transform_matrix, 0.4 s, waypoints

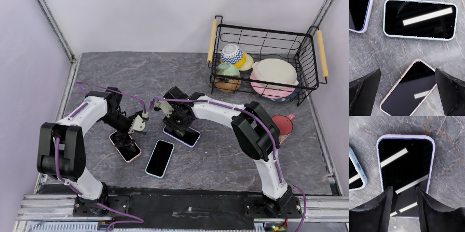R 305 20 30, 17 30 -94, 87 -50 -1, 37. L 239 185 88, -18 -64 -75, -97 25 1, 85. Camera -168 12 973, 50 3 -87, 1 -100 -3
right matrix: 0.473 0.865 0.166 0.305 0.811 -0.501 0.301 0.020 0.344 -0.008 -0.939 0.030; gripper: 0.037
left matrix: -0.180 -0.967 -0.178 0.239 -0.724 0.253 -0.641 0.185 0.666 0.013 -0.746 0.088; gripper: 0.085

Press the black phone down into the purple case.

right matrix: 0.468 0.866 0.178 0.307 0.807 -0.501 0.312 0.020 0.359 -0.003 -0.933 0.026
left matrix: -0.179 -0.967 -0.179 0.239 -0.724 0.253 -0.641 0.185 0.666 0.015 -0.746 0.088
